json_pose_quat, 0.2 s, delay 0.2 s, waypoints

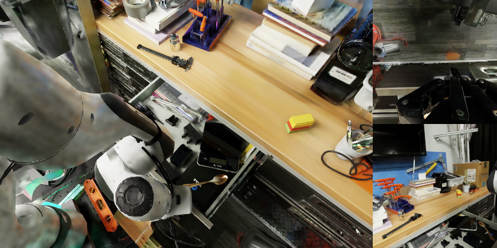R 301 -103 281, 14 3 -99, -22 97 0, 0. Camera 287 -242 1052, 25 40 -88, 83 -55 -2
{"arm": {"position": [0.301, -0.103, 0.281], "rotation": [0.072, -0.113, 0.991, 0.009], "gripper": 0.000}}

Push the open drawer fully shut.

{"arm": {"position": [0.362, -0.081, 0.246], "rotation": [0.084, -0.131, 0.988, 0.010]}}
